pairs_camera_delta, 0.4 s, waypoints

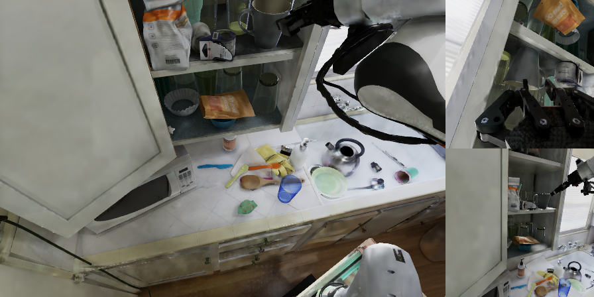R 144 -285 531, -37 -28 89, -78 61 -14, 37. Camera 1046, 0 -57 -82

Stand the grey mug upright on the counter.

position x=-6 y=-15 z=-17 rotation rx=-3.3 ry=-8.5 rz=-6.5 grip=-1
